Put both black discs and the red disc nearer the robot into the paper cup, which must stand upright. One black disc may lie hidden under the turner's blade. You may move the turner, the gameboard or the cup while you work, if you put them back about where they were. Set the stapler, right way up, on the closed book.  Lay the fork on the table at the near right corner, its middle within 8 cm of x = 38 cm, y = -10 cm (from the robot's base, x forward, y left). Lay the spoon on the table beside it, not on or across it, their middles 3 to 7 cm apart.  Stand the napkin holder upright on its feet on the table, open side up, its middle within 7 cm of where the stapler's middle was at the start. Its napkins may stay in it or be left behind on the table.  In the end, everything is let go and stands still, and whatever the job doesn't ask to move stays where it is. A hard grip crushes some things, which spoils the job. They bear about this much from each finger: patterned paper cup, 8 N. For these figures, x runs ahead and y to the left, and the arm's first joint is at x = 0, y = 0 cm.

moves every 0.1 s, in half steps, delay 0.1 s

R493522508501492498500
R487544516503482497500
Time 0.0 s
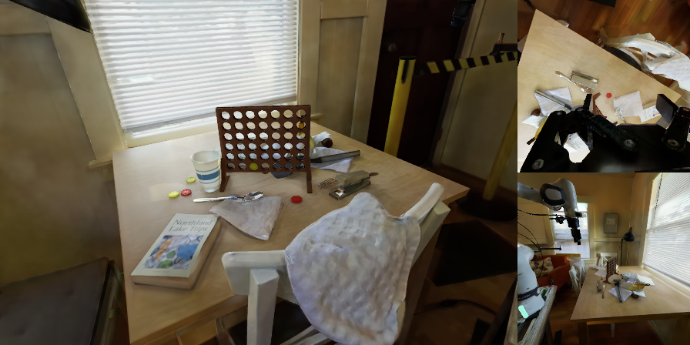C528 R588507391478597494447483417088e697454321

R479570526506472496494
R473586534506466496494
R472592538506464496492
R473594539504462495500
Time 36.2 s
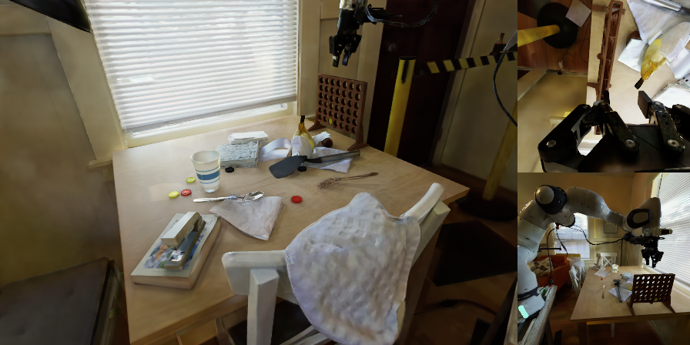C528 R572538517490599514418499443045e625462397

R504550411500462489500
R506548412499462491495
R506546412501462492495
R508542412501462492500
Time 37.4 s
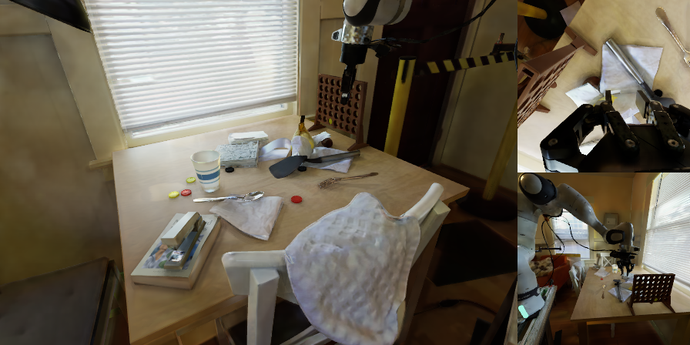C528 R568562479492600504462501407039e630450382

R504538426503462493495
R503536428502464494495
R503536428502464494500
R503536430502462494500
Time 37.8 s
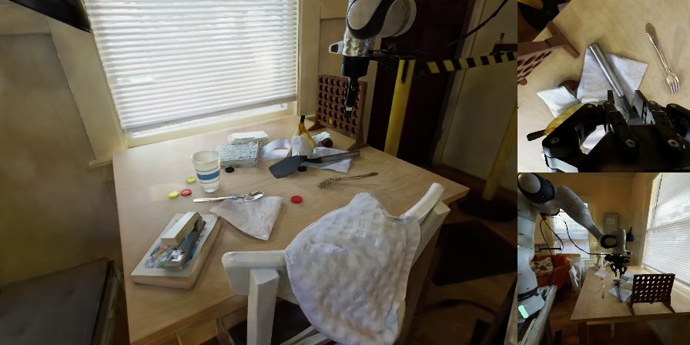C528 R567570467494600502481501402034e631448379

R503536430504462495500
R502536432504462495500
R502536432504462495500
R500536431502462494500
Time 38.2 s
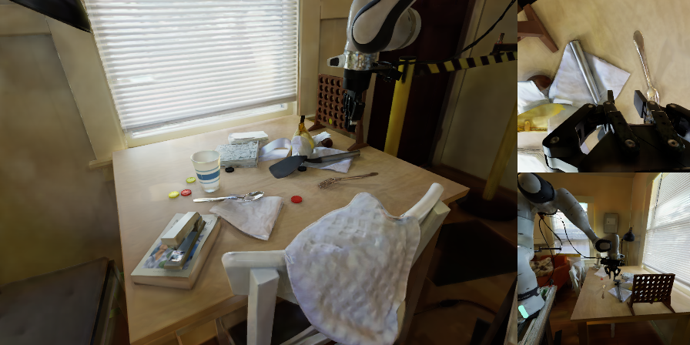C528 R566577454496600500500500400034e631447377

R499536433502462494500
R499540439502464494500
R498542445504468495500
R500530468503476497500
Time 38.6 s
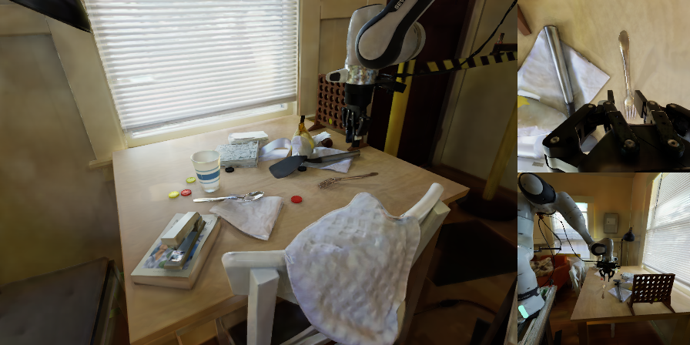C528 R565584442499600499519499402034e630447375

R499532482505482498500
R498534495505488498500
R497538501505490498500
R497540503503492497500
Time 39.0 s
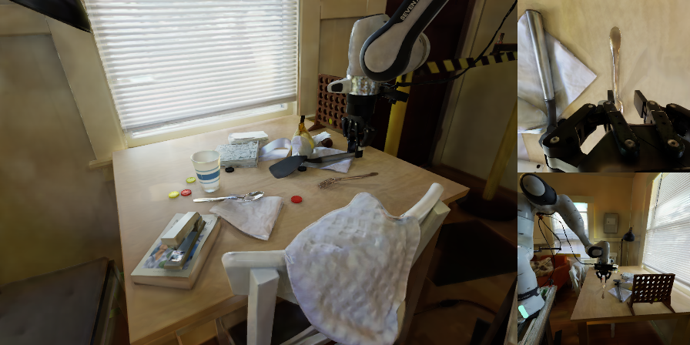C528 R566589436499600499528499404034e629447375

R494536509503494499500
R494532515
R492526519
R492524519
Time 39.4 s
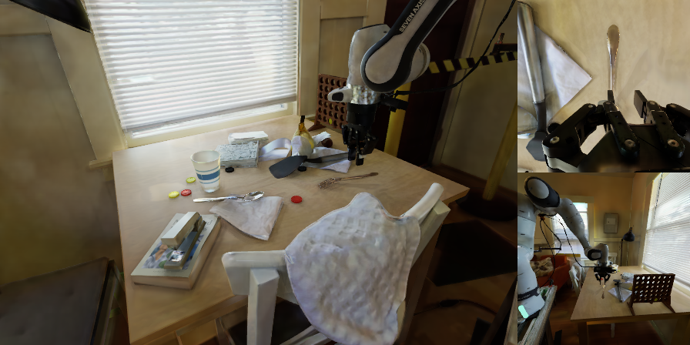C528 R566594434500600499531499405034e627448376

R492524519
R491524518
R491520518
R491514518
